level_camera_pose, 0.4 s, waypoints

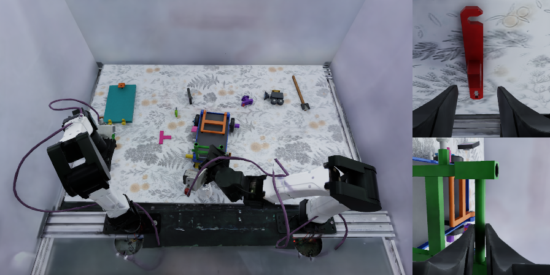R 9 770 401, -55 23 80, 3 -96 29, 9. L -398 899 397, 0 100 -1, 100 0 -6, 35. Camera 937, -1 86 50, 100 1 0
R502693350445523580503404529009 L401725349500600499600500494035

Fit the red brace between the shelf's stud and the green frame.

R502693350445523580503404529000 L400729350499600499600501495036
